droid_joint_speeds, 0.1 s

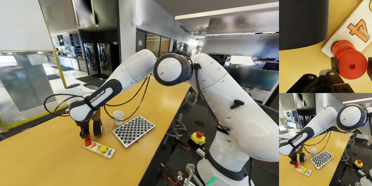R joints 14 49 19 -81 -19 127 -24, 639 346 88, 0 0 -100, -88 47 0, 36. Camera 108 450 609, 60 -67 -43, -74 -68 3

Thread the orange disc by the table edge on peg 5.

[0.01, 0.03, 0.00, 0.03, -0.01, 0.00, 0.00, 1.00]
